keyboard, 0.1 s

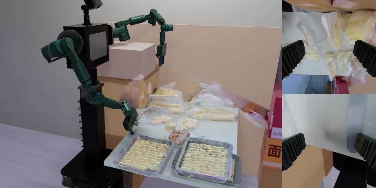R -53 926 1778, 21 86 47, -34 52 -79, 80. L 174 514 2163, -1 100 -1, 31 1 95, 80. Camera 967, 0 34 94, 100 0 0

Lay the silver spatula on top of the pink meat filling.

R> a4 s4 q3
